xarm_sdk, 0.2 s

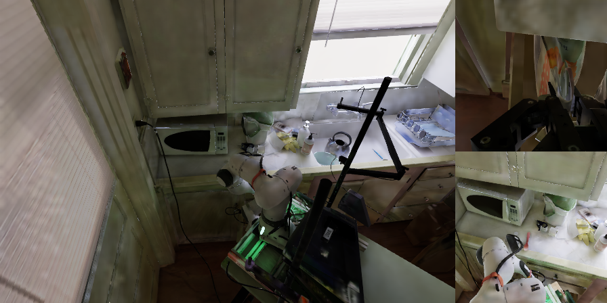R 225 -215 -425, 35 -46 -82, -64 -75 15, 16. Camera -270 655 1197, 48 -55 -69, -76 -65 0
arm.set_servo_cartesian([224.5, -214.7, -424.8, 169.8, -34.0, -34.8])
arm.set_gripper_position(156)

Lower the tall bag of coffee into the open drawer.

arm.set_servo_cartesian([225.5, -214.7, -423.0, 169.7, -34.0, -34.8])
arm.set_gripper_position(4)
